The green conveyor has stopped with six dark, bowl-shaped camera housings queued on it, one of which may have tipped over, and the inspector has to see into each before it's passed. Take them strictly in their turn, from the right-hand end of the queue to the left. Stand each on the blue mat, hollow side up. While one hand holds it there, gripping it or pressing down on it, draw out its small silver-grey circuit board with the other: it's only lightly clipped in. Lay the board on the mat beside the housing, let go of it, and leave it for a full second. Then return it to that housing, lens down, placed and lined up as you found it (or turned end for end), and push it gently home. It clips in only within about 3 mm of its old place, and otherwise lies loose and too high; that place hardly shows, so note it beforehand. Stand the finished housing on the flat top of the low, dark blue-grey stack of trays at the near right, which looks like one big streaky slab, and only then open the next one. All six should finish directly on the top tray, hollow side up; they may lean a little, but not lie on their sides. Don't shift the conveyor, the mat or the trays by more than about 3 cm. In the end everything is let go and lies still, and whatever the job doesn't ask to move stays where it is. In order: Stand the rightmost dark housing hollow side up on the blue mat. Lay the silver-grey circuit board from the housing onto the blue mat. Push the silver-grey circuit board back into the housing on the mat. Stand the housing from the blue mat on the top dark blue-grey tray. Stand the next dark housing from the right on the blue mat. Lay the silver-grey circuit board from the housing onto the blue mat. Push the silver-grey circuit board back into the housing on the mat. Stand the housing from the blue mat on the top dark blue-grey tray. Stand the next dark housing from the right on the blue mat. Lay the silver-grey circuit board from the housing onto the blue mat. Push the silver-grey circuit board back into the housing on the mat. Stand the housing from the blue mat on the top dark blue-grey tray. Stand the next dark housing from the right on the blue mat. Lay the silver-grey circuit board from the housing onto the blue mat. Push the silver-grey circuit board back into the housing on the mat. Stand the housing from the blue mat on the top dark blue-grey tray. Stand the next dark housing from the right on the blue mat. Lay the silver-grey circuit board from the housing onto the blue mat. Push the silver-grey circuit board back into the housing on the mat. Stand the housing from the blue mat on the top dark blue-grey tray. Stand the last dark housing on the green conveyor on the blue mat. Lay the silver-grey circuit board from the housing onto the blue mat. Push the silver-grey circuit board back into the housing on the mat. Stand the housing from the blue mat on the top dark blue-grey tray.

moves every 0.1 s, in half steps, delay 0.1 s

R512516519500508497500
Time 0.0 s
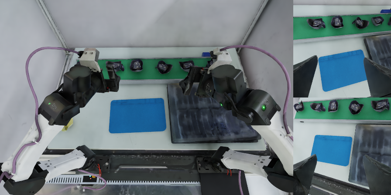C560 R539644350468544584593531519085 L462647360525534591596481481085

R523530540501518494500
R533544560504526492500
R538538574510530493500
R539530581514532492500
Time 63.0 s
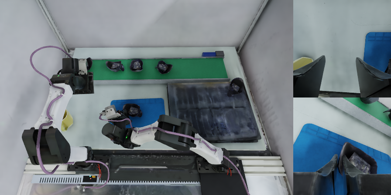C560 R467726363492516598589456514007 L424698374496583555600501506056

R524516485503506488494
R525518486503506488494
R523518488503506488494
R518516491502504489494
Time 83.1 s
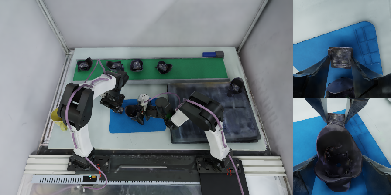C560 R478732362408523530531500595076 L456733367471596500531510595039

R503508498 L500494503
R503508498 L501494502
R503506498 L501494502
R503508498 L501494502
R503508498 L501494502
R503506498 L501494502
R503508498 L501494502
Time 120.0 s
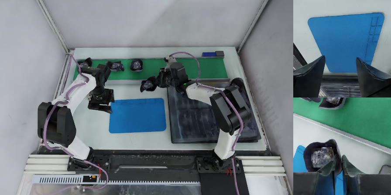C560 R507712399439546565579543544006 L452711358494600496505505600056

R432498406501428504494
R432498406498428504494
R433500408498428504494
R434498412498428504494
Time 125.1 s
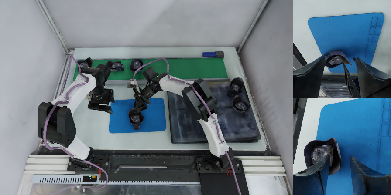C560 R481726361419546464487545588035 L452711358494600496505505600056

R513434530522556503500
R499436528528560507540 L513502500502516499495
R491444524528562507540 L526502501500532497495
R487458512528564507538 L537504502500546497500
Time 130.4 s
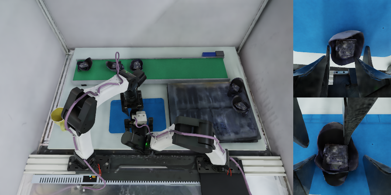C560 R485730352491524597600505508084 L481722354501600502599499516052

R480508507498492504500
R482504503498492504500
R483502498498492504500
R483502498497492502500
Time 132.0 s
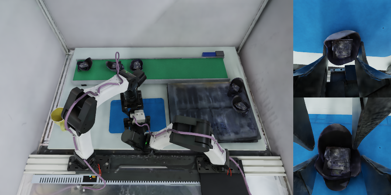C560 R482731354486524596599505513075 L481722354501600502599499516052

R506514498502500486490
R506514498500500487490
R508514497500500490490
R508514497498500491490
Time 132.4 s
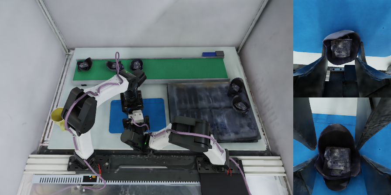C560 R482731354486523596599501514075 L481722354501600502599499516052

R509514498500500493490
R509514498500500493490
R509514498500500493490
R509512498497500492490
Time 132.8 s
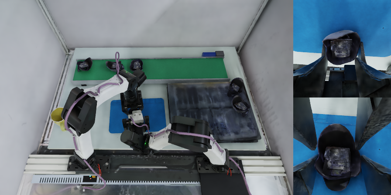C560 R482731354487523596599501514075 L481722354501600502599499516052

R509512498497500492490
R509512498497500492490
R509512498498500494490
R506510498
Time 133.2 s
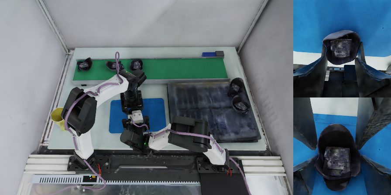C560 R482731354487523596599500514075 L481722354501600502599499516052

R506510498
R506510498
R506510498
R506510498
R506510498
R506510498
R506510498
R506510498
R506510498
R506510498 L502508496501506504500
R506510498 L505514494502510509500
R506510498 L507520492501512512500
R506510498 L505522494501514514500
R506510498 L500520497504512515500
R506510498 L494520502502510513500
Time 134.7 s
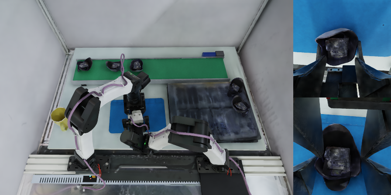C560 R482731354487523596599500514075 L484724352498600501599502511052

R506510498 L490520503501506512500
R506510498 L489516506502504509500
R506510498 L489510506503504508500
R506510498 L490506507504504505500
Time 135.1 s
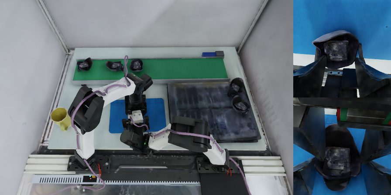C560 R482731354487523596599500514075 L484726351495600500599505508052

R506510498 L492504506504504505500
R506510498 L492504506504504505500
R506510498 L491504504502502506500
R506510498 L492504503
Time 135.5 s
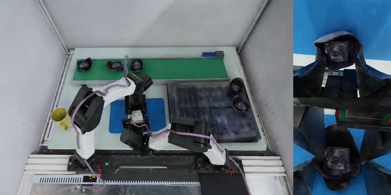C560 R482731354487523596599500514075 L483727352493600501599507508052

R506510498 L494502502
R506510498
R506510498
R506510498
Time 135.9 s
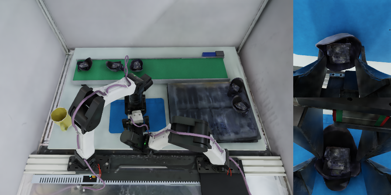C560 R482731354487523596599500514075 L482727352492600501599508507052

R506510498
R506510498
R506510498
R506510498 L499504498
R506510498 L497508500497500502500
R506510498 L496514498
R506510498 L498518497495500504500
R506510498 L496520495495500504500
R506510498 L498522494494500502500
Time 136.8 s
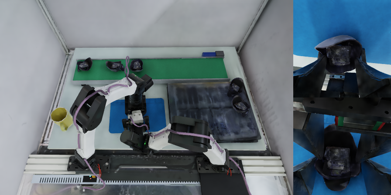C560 R482731354487523596599500514075 L482729352490600500599510507052

R506510498 L499516496
R506510498 L500510497
R506510498 L498506497497500500493
R506510498 L499504496497500500493
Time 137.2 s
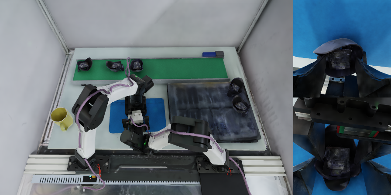C560 R482731354487523596599500514075 L482730352489599498599511507051

R506510498 L499504496497500500495
R506510498 L499504496
R506510498 L500502497
R506510498
R506510498 L498502497
R506510498 L496500498500500503500
R506510498 L494500499500500503484
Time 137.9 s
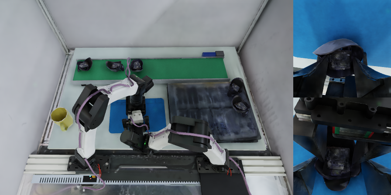C560 R482731354487523596599500514075 L482731352489599498599511506046

R506510498 L494500499500500503484
R506510498 L497500500500498500488
R506510498 L500500500500498500491
R506510498 L499500498500498500491
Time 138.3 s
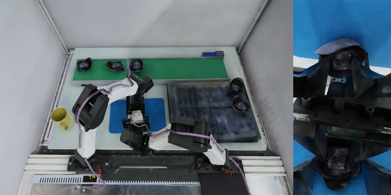C560 R482731354487523596599500513075 L481731352488599498599512506039

R506510498 L499500498500498500491
R506510498 L500492500
R506510498 L500482503
R506510498 L499466506502498499490
R506510498 L500452510504498499490
R506510498 L513428520510500500490
R506510498 L526408531517500500490
R506510498 L546418541520498500490
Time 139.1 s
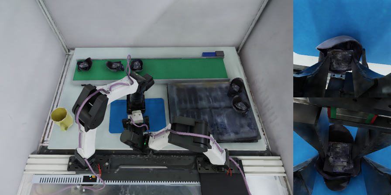C560 R482731354487523596599500513075 L483726354489599500599511506039

R506510498 L559442541521498502490
R506510498 L557472532518498507490
R506510498 L559498531514496509490
R506510498 L561506537516494511490
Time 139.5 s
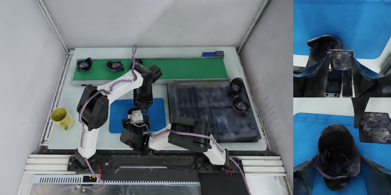C560 R482731354487523596599500513075 L494718361493599510600507506039

R506510498 L559504541518494507490
R506510498 L544518535519494506490
R506510498 L524532522519494506490
R506510498 L513538518519494506490
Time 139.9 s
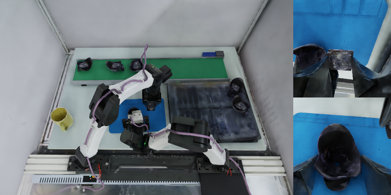C560 R482731354487523596599500513075 L502721365490598515599509506039

R506510498 L512542519518494504490
R506510498 L513532518517496502490
R506510498 L510526517516496501490
R506510498 L506522515513496500490
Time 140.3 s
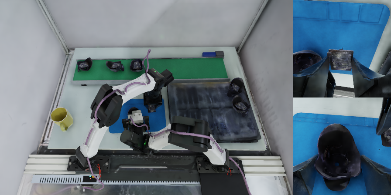C560 R482731354487523596599500513075 L503727366488598519599510507039

R506510498 L505522514511496502490
R506510498 L506520511510496500490
R506510498 L506520511510498503490
R506510498 L503522508510498503490
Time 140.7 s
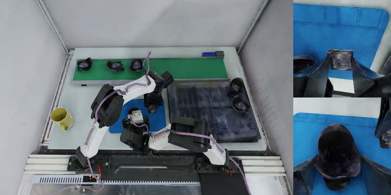C560 R482731354487523596599500513075 L504730367489597521599510508039

R506510498 L502518509510498503490
R506510498 L500512507508498501490
R506510498 L502506509508498501490
R506510498 L504500509508498501490
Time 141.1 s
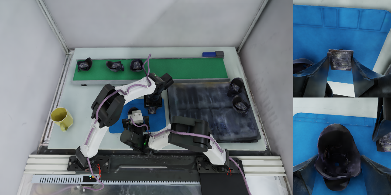C560 R482731354487523596599500513075 L504733366489597521599510508039

R506510498 L502500509507498502490
R506510498 L500498507507498502490
R506510498 L500498507507498502490
R506510498 L502498506507498502490
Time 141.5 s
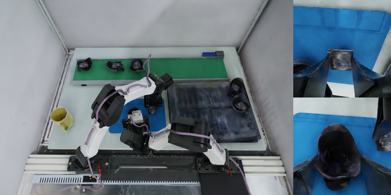C560 R482731354487523596599500513075 L504733367489597522599510508039

R506510498 L501500504
R506510498
R506510498
R506510498
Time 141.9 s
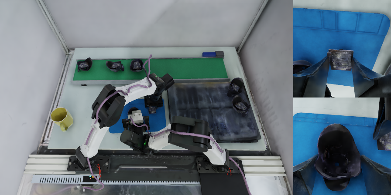C560 R482731354487523596599500513075 L504733368488596525599510509039

R506510498
R506510498
R506510498 L499504498
R506510498 L499510498498500501490
R506510498 L500510500
R506510498 L500512500
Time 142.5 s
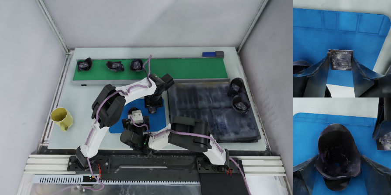C560 R482731354487523596599500513075 L504733368488596525599510509039

R506510498 L500510500
R506510498 L500508500
R506510498 L500506500
R506510498 L500506500
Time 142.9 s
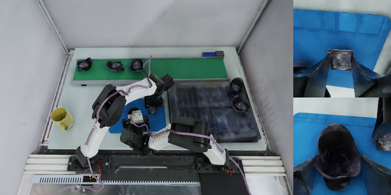C560 R482731354487523596599500513075 L504734368488596525599510509039

R506510498 L499506498497500502525
R506510498 L499506498497500502525
R506510498 L499504498498500501521
R506510498
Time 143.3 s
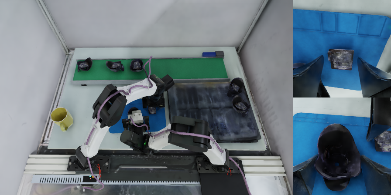C560 R482731354487523597599500513075 L504735367487596524599511509062

R506510498 L503492500
R506510498 L503492500
R506510498 L503492500
R506510498 L503492500
R506510498 L504492502
R506510498 L504492502
R506510498 L504492502
R506510498 L503494500
R506510498 L500496500
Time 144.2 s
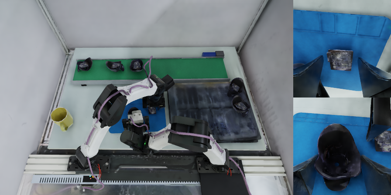C560 R482731354487523597599500513075 L504735368487596524599511509063

R506508498
R506510498
R506510498
R506510498
R506510498
R506510498
R506510498
R506508498
R506510498
R506510498
R506510498
R506510498
R506510498
R506510498
R506510498
R506510498
R506510498 L499500498498500501466
R506510498 L499502498498500501466
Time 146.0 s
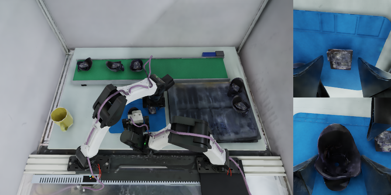C560 R482731354487523597599500513075 L504735368487596525599511509058

R506510498 L499502498498500501476
R506510498 L501502502499500498491
R506510498 L503502500499500498491
R506510498 L503502500500500500491
R506510498 L503470500497500500490
R506508498 L503438500494500499490
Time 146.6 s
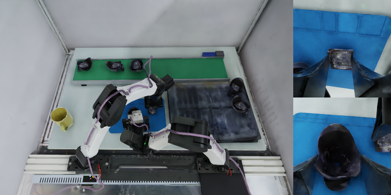C560 R482731354487523597599500513075 L504735367487596524599512509039

R506510498 L483408490488500497490
R506510498 L456398475479500498490
R506510498 L424430452473502501490
R506510498 L406454448474502502490
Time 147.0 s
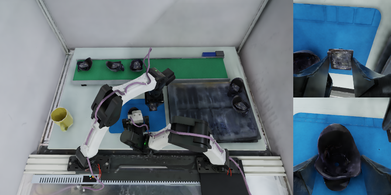C560 R482731354487523597599500513074 L504723367489597521599509509039

R506510498 L401482445476502501490
R506510498 L409510443474504502490
R506510498 L427526450477506500490
R506510498 L443532461482506499490
